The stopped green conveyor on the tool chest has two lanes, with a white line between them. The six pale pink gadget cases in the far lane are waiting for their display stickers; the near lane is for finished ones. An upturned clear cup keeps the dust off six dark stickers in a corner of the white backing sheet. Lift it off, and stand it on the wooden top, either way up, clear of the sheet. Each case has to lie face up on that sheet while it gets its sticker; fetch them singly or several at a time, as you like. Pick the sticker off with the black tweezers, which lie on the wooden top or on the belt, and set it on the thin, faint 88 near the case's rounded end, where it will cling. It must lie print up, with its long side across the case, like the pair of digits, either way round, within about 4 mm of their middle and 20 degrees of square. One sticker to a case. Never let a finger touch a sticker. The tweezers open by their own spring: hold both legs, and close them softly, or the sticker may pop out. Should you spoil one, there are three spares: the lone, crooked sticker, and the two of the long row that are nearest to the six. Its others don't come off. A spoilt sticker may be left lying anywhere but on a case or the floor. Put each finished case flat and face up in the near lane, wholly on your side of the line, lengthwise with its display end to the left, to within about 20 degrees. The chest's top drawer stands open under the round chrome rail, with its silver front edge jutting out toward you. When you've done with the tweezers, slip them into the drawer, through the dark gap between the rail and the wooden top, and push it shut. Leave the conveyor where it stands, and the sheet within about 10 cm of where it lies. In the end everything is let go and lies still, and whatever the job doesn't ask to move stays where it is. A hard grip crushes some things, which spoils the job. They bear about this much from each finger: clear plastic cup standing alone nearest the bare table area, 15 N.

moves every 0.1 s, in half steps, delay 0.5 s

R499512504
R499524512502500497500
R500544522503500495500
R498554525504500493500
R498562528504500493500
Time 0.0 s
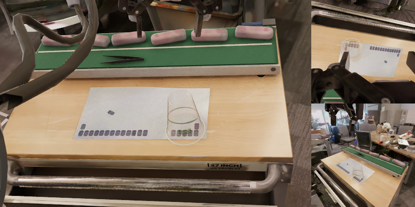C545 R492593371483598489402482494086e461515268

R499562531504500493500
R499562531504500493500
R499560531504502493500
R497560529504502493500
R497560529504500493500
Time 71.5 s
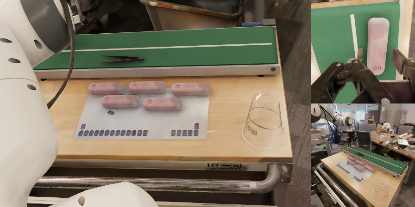C545 R402659477500600499523501597043e433576361

R499502502502500501460
R500502500500500500468
R500500500500498500470
R501500503500498500470
R501500503500500500470
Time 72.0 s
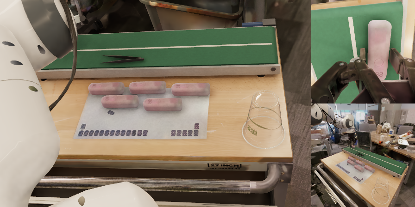C545 R402661477500600499524501597031e433578362

hold
hold
hold
hold
hold
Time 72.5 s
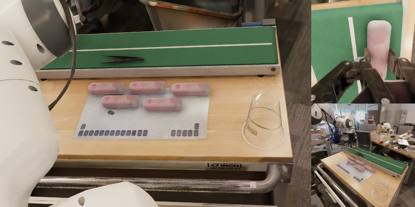C545 R402661477500600499524501597030e433578362

hold
R500486500
R500470500
R501458498
R501458498
R501480498
hold
R501504498
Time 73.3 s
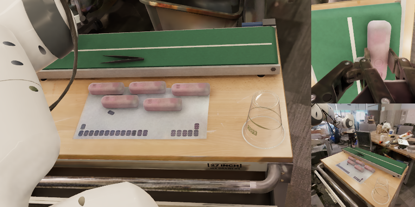C545 R402659478500600500524500597030e433578362

hold
hold
hold
hold
hold
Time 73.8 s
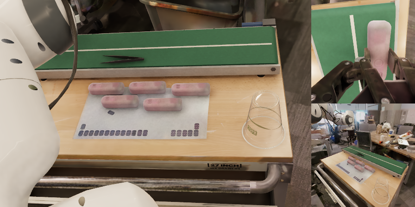C545 R402654477500600499524501597030e433576361

R503500495501492498490
R506502487500484500490
R510502478500474500490
R513500473500468500490
R514502468500466500490
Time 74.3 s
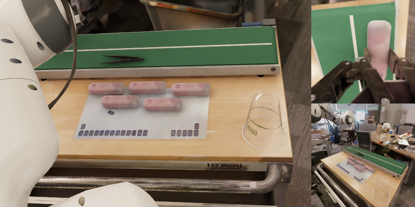C545 R402654477500600499524501597030e433574361

R512502467499464502490
R514502468501462503490
R516502469501464503490
R516502469500464500490
R513502470500462500490
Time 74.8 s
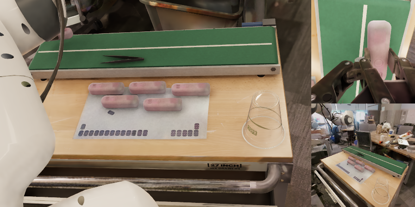C545 R405654472501600499499501600030e433564357

R513502470502462501490
R516502469501464503490
R517500468499464502490
R513500470500464500490
R513502470500464500490
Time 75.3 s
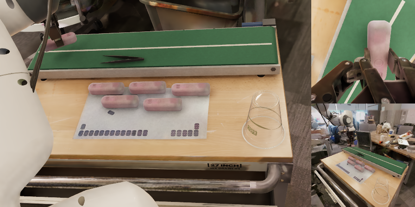C545 R409654464501600500464501593030e436553352

R514502468501462503490
R514500471501462503490
R516500469500464500490
R513500470500464500490
R512502472502464501490
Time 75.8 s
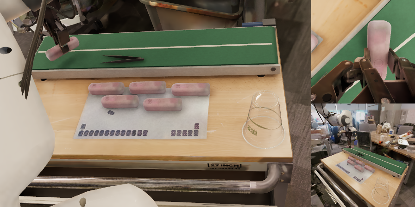C545 R413655456501600500434501575030e439545348

R517500471501464503490
R516500469499462502490
R513500470500462500490
R512500472500464500490
R513502470502464501490
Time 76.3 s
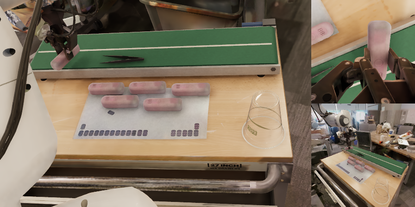C545 R417655448500600500412500548030e442539343

R514500471502464501490
R516500469500464500490
R513500470499462502490
R513498473501462503490
R516500472502464501490
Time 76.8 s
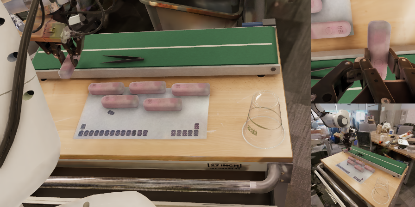C545 R420655440500600500401500514030e446533339

R514500471500464500490
R512500472500464500490
R514500471499464502490
R516500469502464501490
R514500471502464501490
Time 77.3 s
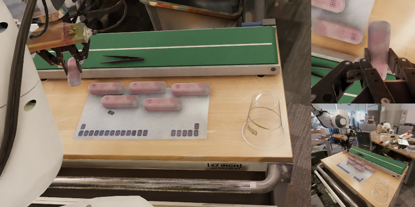C545 R425656432500600500402500478030e449529334

R514500471500462500490
R514500471499462502490
R513498473502464501490
R514500471502464501490
R513500470500464500490
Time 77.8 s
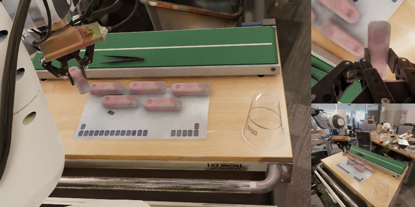C545 R428656424500600500416500446030e452525329

R513500473500464500490
R515498474502462501490
R514500471502464501490
R514500471499464502490
R512502474499464502490
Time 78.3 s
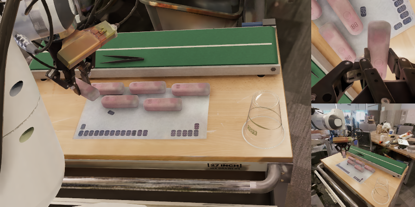C545 R432656415500600499440500420030e454522323

R511504476500466500490
R509520479502476501490
R507534486502484501490
R504540498500490500490
R501536506
